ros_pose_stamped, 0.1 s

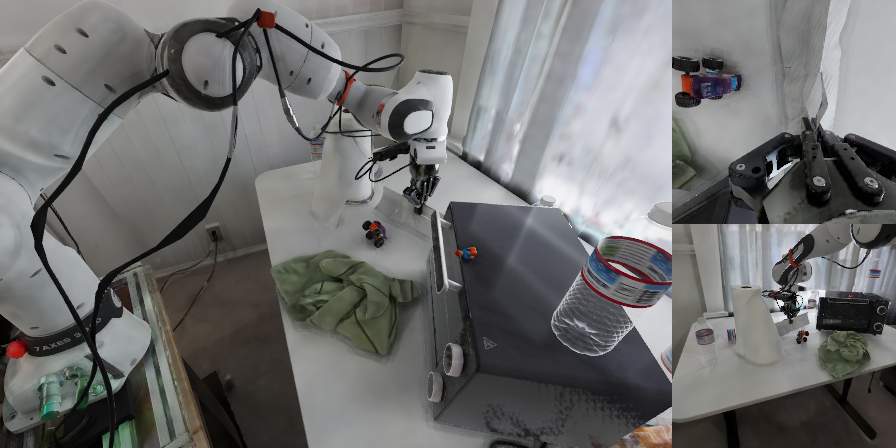R 753 -66 68, -2 -4 -100, 100 9 -3, 7. Camera 202 -504 566, 42 67 -62, 81 -58 -7
pose: {position: {x: 0.7533, y: -0.0659, z: 0.0684}, orientation: {x: 0.675, y: 0.738, z: -0.022, w: 0.003}}
gripper: {position: 0.0066}

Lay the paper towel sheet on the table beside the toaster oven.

pose: {position: {x: 0.7716, y: -0.0577, z: 0.0408}, orientation: {x: 0.678, y: 0.735, z: -0.003, w: -0.001}}
gripper: {position: 0.0000}
